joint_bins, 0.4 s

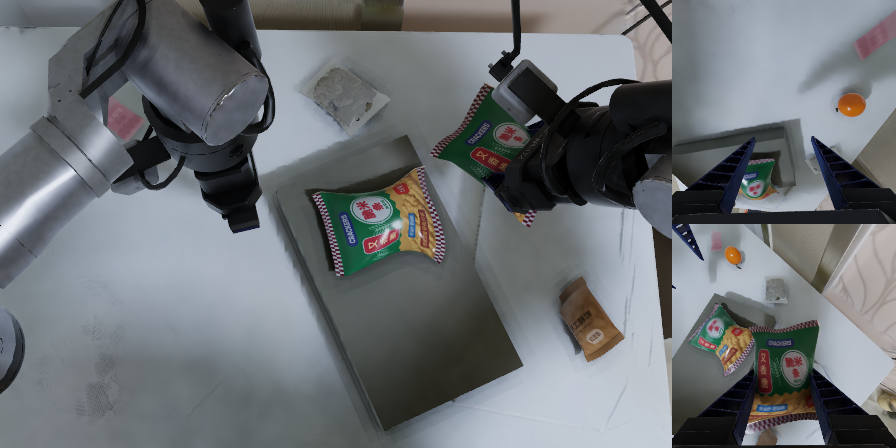R joints -81 -68 71 -95 -93 51 -93, 502 -134 123, 37 43 -83, 76 -65 0, 63. L joints -87 46 -67 -67 90 87 -57, 475 147 95, 0 0 -100, 97 26 0, 83. Camera 189 38 913, 28 0 -96, 2 -100 0

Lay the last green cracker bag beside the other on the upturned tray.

128 122 122 110 113 137 101 141 128 128 128 128 128 128 128 207
